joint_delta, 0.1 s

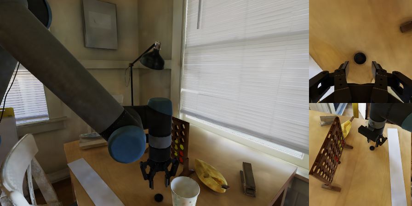R joints -215 -61 111 -140 -90 -92, 532 -213 67, 0 0 -100, 83 -55 0, 44. Camera 197 -523 466, 69 69 -23, 71 -70 1

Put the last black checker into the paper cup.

R499512502486500498499
